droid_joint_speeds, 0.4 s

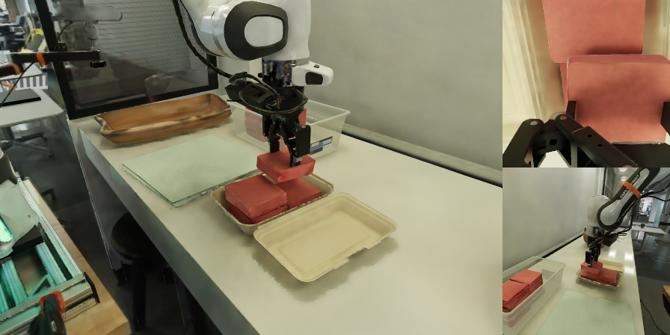R joints -49 24 23 -125 -18 146 2, 500 -238 89, -1 -1 -100, 25 97 -1, 77. Camera 25 -689 409, 58 68 -45, 75 -66 -5

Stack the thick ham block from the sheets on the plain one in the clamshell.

[-0.05, 0.05, 0.01, 0.07, -0.01, -0.03, -0.14, 0.58]
